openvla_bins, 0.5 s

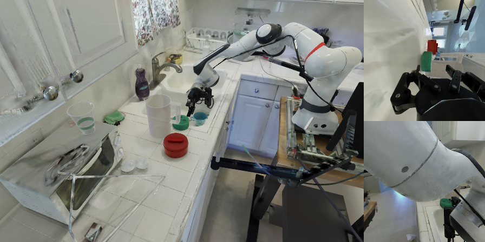R 35 -57 1251, -34 73 -60, -8 -65 -75, 85. Camera 780, 0 -78 -62

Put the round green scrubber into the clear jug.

128 128 128 128 128 128 246
